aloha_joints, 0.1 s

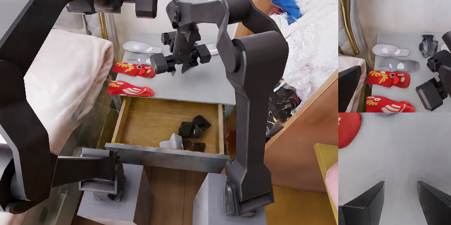R joints 24 119 89 -50 -3 -2, 393 23 368, 14 12 -98, 45 -89 -5, 34. L joints 0 70 74 -45 0 0, 349 160 611, 75 -1 -66, -1 -100 0, 86. Camera -108 0 879, 55 6 -84, 11 -99 0
[0.003, 1.219, 1.286, -0.788, 0.008, 0.004, 1.00, 0.413, 2.084, 1.558, -0.865, -0.056, -0.039, 0.40]

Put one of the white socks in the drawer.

[0.003, 1.219, 1.286, -0.788, 0.008, 0.004, 1.00, 0.296, 2.221, 1.780, -0.875, -0.079, -0.154, 0.40]
